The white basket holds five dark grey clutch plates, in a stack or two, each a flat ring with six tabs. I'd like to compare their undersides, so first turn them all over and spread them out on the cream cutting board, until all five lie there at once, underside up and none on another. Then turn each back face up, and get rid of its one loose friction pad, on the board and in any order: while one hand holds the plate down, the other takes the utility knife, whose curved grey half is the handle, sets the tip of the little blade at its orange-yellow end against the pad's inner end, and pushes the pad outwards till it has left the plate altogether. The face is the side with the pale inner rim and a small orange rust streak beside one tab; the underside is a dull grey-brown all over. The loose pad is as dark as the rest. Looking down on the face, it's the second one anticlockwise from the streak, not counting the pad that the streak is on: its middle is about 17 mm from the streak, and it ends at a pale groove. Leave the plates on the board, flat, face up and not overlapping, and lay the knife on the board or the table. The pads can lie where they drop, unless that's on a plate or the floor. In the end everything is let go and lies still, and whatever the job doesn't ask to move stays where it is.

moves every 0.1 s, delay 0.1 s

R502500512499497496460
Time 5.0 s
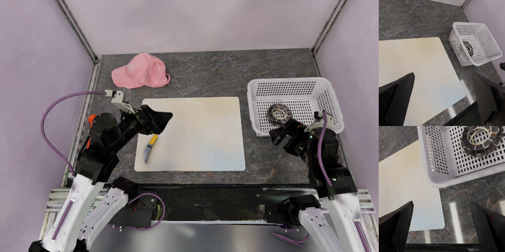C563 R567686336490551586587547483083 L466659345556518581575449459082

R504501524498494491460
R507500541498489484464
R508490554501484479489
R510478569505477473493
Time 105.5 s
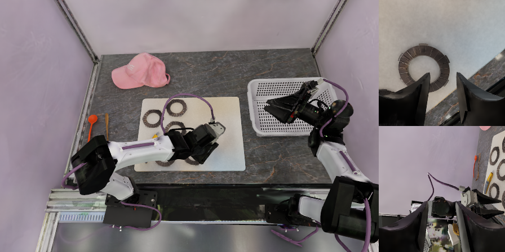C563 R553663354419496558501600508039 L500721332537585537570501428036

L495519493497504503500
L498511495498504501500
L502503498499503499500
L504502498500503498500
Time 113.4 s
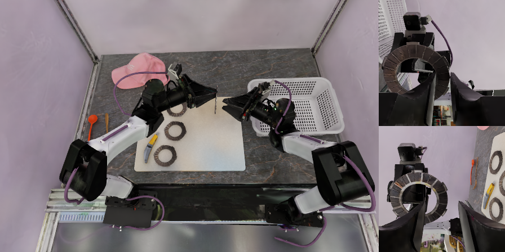C563 R520676364419498558502600507047 L510658362591499541502400494019

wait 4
R496499500500501501500
R493500499
R489500499500501502500
R485500499
R485500501500502503500
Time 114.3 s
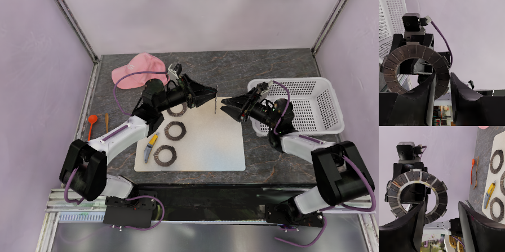C563 R518676363418497558502600507047 L510657362591499541502400493019

R486500503500502502500
R489501505499502502500
R491500505
R494499506
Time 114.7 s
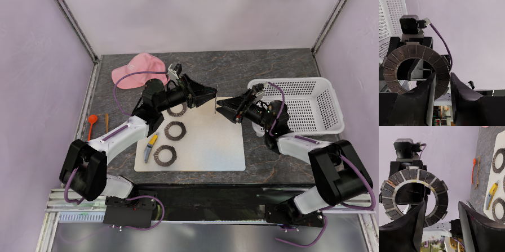C563 R514676363419497558501600507047 L510657362591499541502400493019

R495498505
R497499505
R497499504
R497499503
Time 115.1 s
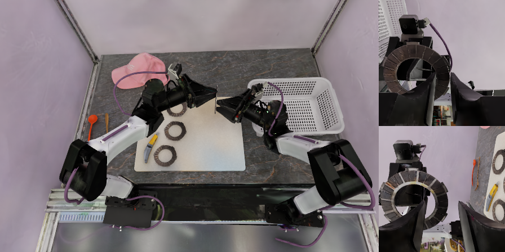C563 R513676363419497559501600507047 L510657362591499541502400493019

R497499503
R497498503
R498497502
R499497501
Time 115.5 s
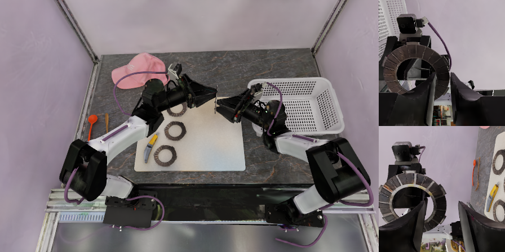C563 R513676364419497559500600506047 L510657362591499541502400493019

R500498500
hold
hold
hold
